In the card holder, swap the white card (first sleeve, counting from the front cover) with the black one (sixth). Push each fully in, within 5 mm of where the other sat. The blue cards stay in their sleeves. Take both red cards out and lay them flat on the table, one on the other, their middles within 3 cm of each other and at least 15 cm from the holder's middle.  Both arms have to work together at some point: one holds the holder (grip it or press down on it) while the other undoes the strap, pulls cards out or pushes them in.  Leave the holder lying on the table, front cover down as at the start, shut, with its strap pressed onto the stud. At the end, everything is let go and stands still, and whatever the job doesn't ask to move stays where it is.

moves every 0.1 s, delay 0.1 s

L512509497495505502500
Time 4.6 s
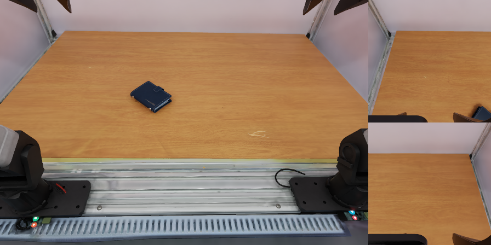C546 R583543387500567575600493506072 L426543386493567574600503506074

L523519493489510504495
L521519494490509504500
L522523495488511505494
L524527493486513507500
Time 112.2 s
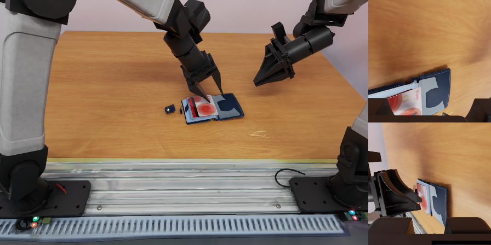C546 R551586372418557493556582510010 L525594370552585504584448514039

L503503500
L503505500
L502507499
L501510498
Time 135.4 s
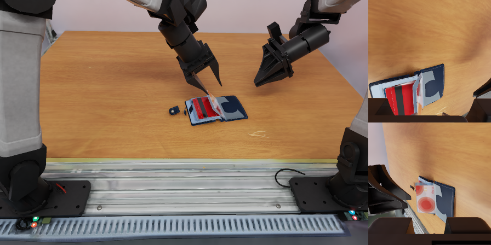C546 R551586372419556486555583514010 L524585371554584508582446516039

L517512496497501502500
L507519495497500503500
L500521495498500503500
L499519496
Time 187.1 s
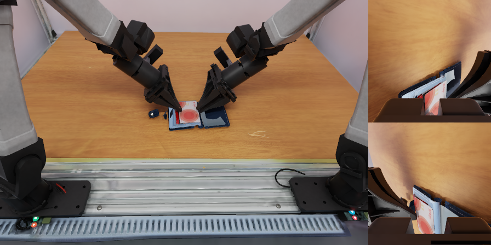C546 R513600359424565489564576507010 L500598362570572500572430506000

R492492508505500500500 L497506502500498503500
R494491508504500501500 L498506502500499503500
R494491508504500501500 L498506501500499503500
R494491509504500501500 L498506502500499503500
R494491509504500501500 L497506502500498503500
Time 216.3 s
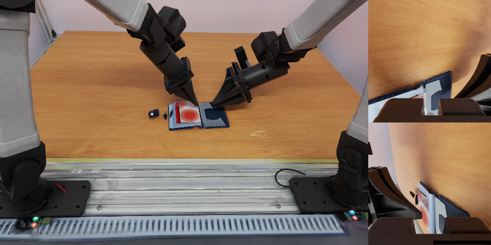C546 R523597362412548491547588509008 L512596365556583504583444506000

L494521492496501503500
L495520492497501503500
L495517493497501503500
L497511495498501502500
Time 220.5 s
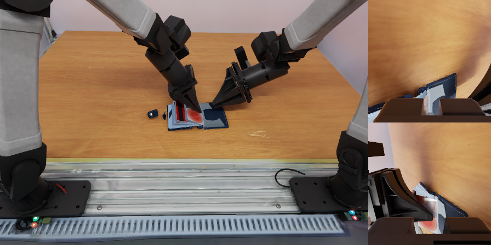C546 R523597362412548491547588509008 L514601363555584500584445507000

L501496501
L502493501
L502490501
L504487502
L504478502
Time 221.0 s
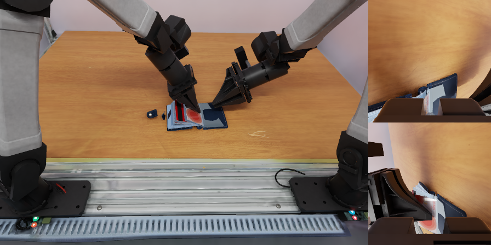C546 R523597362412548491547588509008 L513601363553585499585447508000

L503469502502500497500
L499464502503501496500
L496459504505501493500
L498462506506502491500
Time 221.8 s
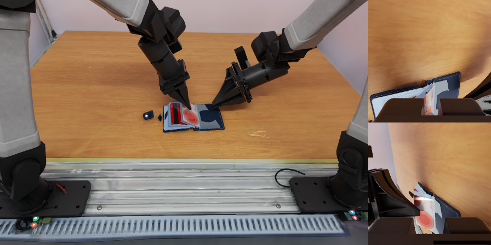C546 R523597362412548491547588509008 L506597362546589499589455510000

L501474502504503490500
L502474502504503489500
L504474502503502489500
L507474502503502489500
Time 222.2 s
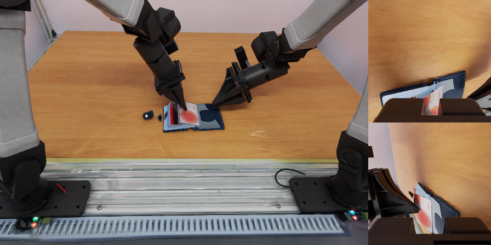C546 R523597362412548491547588509008 L504598362545589499589455510000

L510473502503502489500
L510473502503502489500
L510473502503502489500
L510473502503502489500
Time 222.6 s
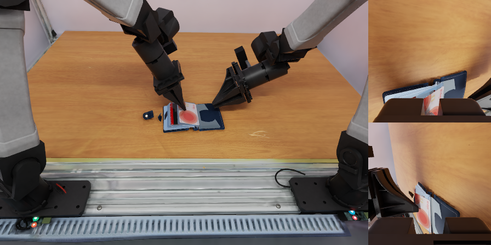C546 R523597362412548491547588509008 L503597362545589499589455510000

L510476501503502490500
L509483500502502492500
L506492498500502495500
L503498498
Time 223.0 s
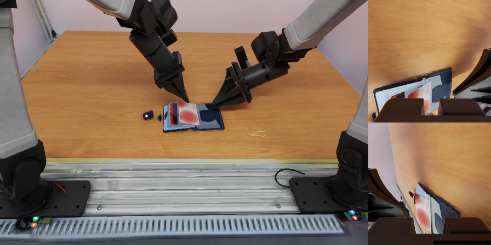C546 R523597362412548491547588509008 L505591363552585501585448507000

hold
hold
L499502501
L499502501
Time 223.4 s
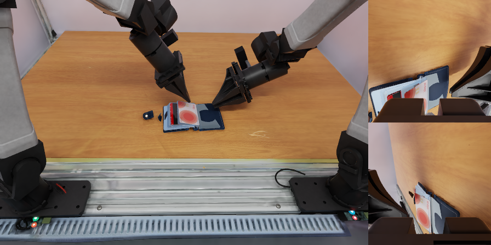C546 R523597362412548491547588509008 L506590362554584500584446507000

L499502500
L499502500
L499502500
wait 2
L494505499500500498500
L488509496500500496500
L483510492499500494500
L484506491500501492500
L492500494501501493500
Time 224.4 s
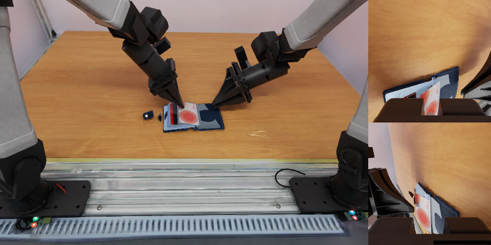C546 R523597362412548491547588509008 L501596361556583501582444508000

L498497496501502495500
L502498497500502497500
L502499498
L500502499
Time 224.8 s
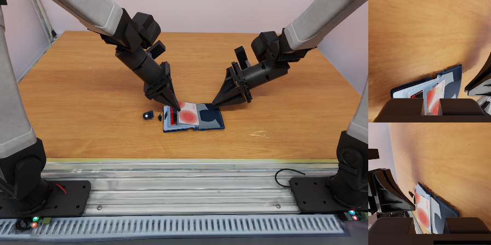C546 R523597362412548491547588509008 L500596360560580501580440507000

L498504498
R494501498500500497500 L497507498
R488503495500500495500 L496508498
R485504495500501494500 L497507498
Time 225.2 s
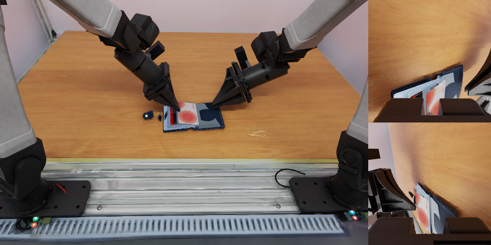C546 R523597362413548491547588509008 L499597360561579501579439506000

R484504493500501494500 L498507498
R488506492498501494500 L499506498
R492508492497502494500 L499507498
R493510493497501495500 L499509498
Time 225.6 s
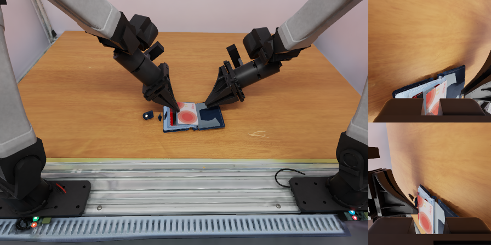C546 R518597362414551492550586512008 L499597360561579502579439506000

R495509494498501497500 L499509498
R494510494498501497500 L499511498
R494512493497501497500 L499512498
R495513491496501497500 L499513498
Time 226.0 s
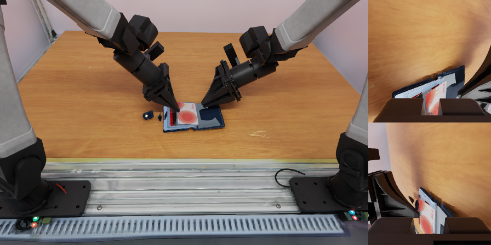C546 R515597362415552494551585513008 L499597361562578502578438505000

R497514490495501497500 L498512498498500502500
R500515489494501496500 L498512497498500503500
R502515488494500496500 L498511497498500503500
R502515489494500496500 L498511497498500503500
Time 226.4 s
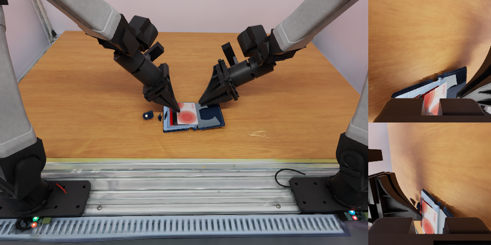C546 R514597363414551495550585513008 L499598361563578502578437505000

R502515489494500496500 L498511497498500503500
R502515489495500496500 L498510497498500502500
R502514489495500497500 L498509498498500502500
R502511492496500497500 L498509498498500503500
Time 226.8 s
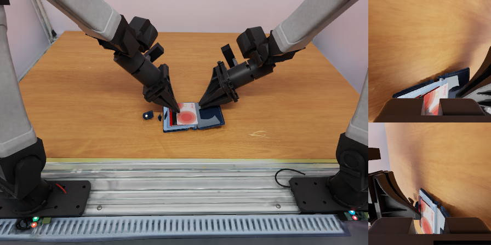C546 R514598361415553494552585512008 L499598361563578502578437506000

R501505497 L498509498499499503500
L497508499499499503500
L497508499499499503500
L497508499499499503500
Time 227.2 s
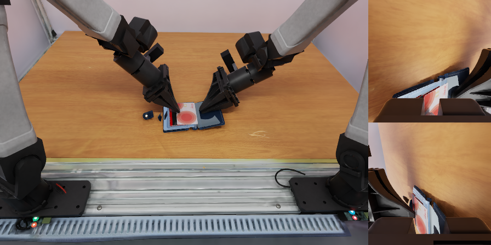C546 R515601360416554492554584510008 L499598361563578501577437506000

L498508499499499503500
L497508499499499503500
L497508498499499503500
L497508499499499503500
L497508499499499503500
L497508498499499503500
R497499501 L497508498499499503500
R495498501 L497508498499499503500
R493500501 L497508499499499503500
R492501502 L497508498499499503500
R492503504 L497508498499499503500
R492503504 L497508498499499503500
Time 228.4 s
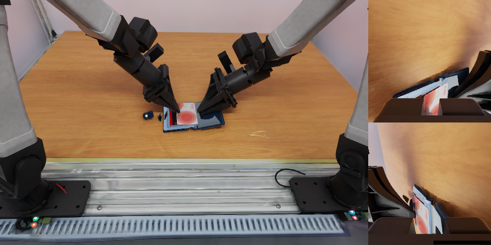C546 R513601358417555491554584510008 L499598361563578501577437506000

R494502504 L497508499499499503500
R496500504 L497508498499499503500
R498499505 L497508498499499503500
R498499505 L497508498499499503500
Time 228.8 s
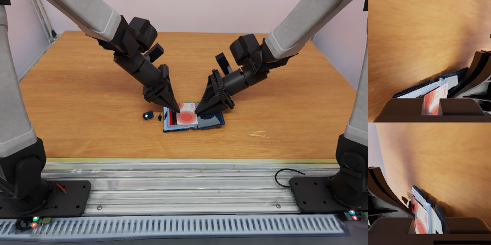C546 R512602358417555491554584509008 L499598361563578501577437506000

R498499505 L497508499499499503500
R499499504 L497508498499499503500
R499499503 L497508499499499503500
R499499503 L497508498499499503500
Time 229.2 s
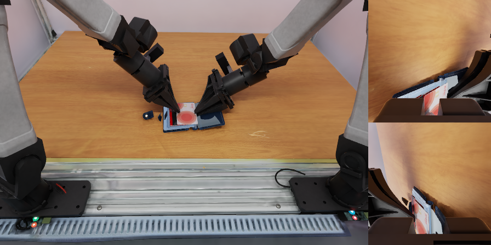C546 R511602359417555492554584509008 L499598361563577501577437506000

R499499502 L497508499499499503500
R499498502 L497508499499499503500
R499498502 L497508499499499503500
R499498502 L497508499499499503500
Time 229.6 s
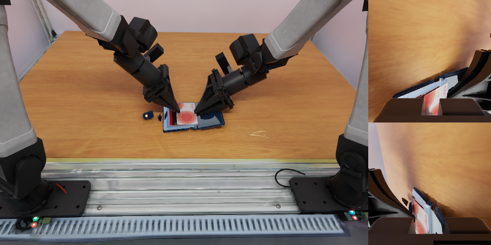C546 R511602359417555492554584509008 L499598361563577501577437506000

R500499501500500501495 L497508499499499503500
R500499501500500501495 L497508498499499503500
L497508498499499503500
L497508498499499503500
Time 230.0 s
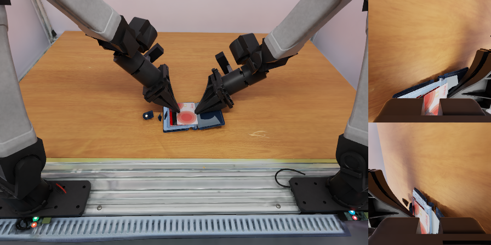C546 R511602359417555492554584509001 L499598361563577501577437506000

L497508498499499503500
L497508499499499503500
L497508498499499503500
L497508498499499503500
L497508498499499503500
L497508498499499503500
L497508498499499503500
L497508498499499503500
L497508498499499503500
L497508498499499503500
L497508498499499503500
L497508498499499503500
L497508498499499503500
L497508498499499503500
L497507499499499503500
L497508498499499503500
L497508498499499503500
L497508498499499503500
L497508498499499503500
R500500500500500500506 L497508498499499503500
R500500500500500500506 L497508498499499503500
R500500499500500500506 L497508498499499503500
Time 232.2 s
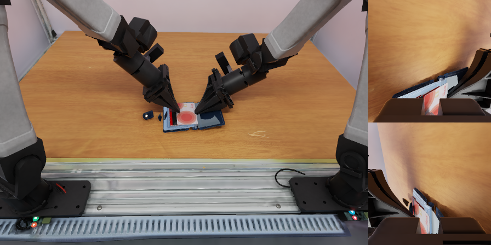C546 R511602359416554492553584509002 L499598361563577501577437506000

R500500499 L497508498499499503500
L497508498499499503500
L497508498499499503500
R500500500500500499506 L497508498499499503500
R500500500500500500506 L497508498499499503500
R500500500500500500505 L497508498499499503500
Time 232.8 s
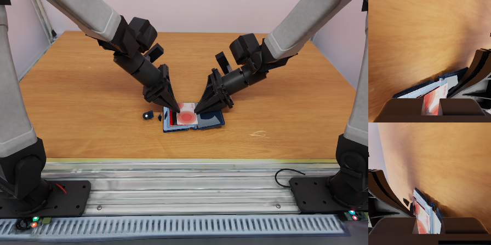C546 R511602359416554492553584509006 L499598361563577501577437506000

L497508498499499503500
L497508498499499503500
L497508498499499503500
R499501500 L497508498499499503500
R498502500 L497508498499499503500
R498502500 L497508498499499503500
R498502500 L497508498499499503500
R498502500 L497508498499499503500
R498502500 L497508498499499503500
R498502500 L497508498499499503500
R498502500 L497508498499499503500
L497508498499499503500
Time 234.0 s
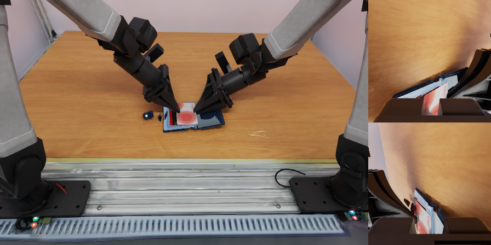C546 R510602359416553492553584509008 L499598361564577501577437506000

L497508499499499503500
L497508499499499503500
L497508498499499503500
L497507498499499503500
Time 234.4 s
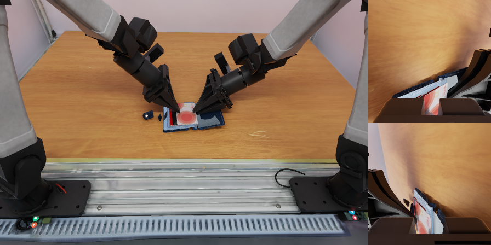C546 R510602359416554492553584509008 L499598361564577501577436506000

L497508498499499503500
R501500501501500500495 L497508498499499503500
R501500501501500500495 L497508498499499503500
R501500500501500500495 L497508498499499503500
R501500500501500500496 L497508498499499503500
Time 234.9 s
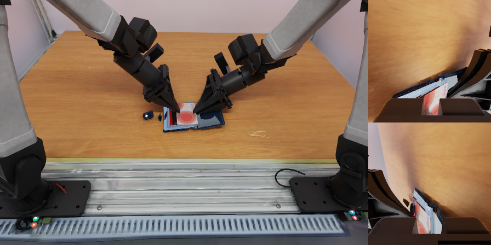C546 R510602359416554492553584509005 L499598361564577501577436506000

L497508498499499503500
R501500500500500500505 L497508498499499503500
L497508498499499503500
L497508498499499503500
L497508498499499503500
L497508498499499503500
L497508498499499503500
L497508498499499503500
L497508498499499503500
L497508498499499503500
L497508498499499503500
L497508498499499503500
L497508498499499503500
L497508498499499503500
L497508498499499503500
L497508498499499503500
R501499500 L497508498499499503500
R502499500 L497508498499499503500
R503499500 L497508498499499503500
R504499500 L497508498499499503500
R505499500 L497508498499499503500
R507498500 L497508498499499504500
R508498500 L497508498499499504500
R509498500 L497508498499499503500
R508499500501500499505 L497508499499499503500
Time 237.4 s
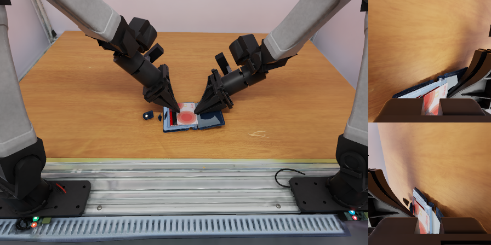C546 R511602359416554491553584509002 L499598361564577501577436506000

R508499501 L497508498499499504500
R507499501502500499505 L497508499499499504500
R506499501 L497508499499499504500
R505499502 L497508499499499504500
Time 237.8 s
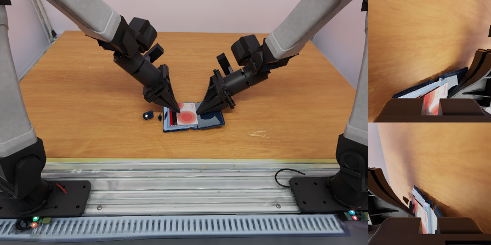C546 R512602359416553490553585508000 L499598361564577501577436506000

R504499501 L497508498499499504500
R504499501 L497508498499499504500
R503498501 L497508499499499504500
R502498500 L497508499499499504500
